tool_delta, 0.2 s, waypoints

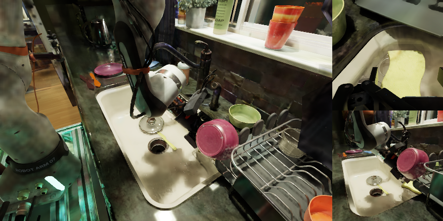R 178 461 390, 74 56 -36, -47 6 -88, 88. Camera 452, 0 62 78, 100 0 0

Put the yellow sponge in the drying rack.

R485502524496500503501
